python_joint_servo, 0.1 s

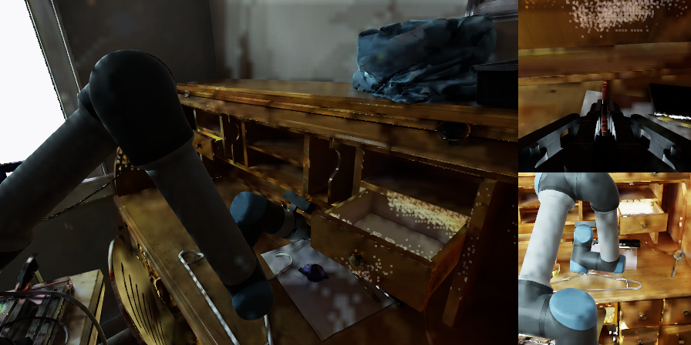R joints -182 -36 107 -212 -79 -9, 729 150 22, 77 16 -61, 20 -98 1, 7. Camera 378 -407 504, 29 87 -39, 94 -34 -6
arm.servo_j([-3.183, -0.631, 1.872, -3.703, -1.379, -0.156])
arm.gripper.move(0.007)

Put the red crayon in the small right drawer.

arm.servo_j([-3.188, -0.646, 1.890, -3.706, -1.375, -0.160])
arm.gripper.move(0.000)
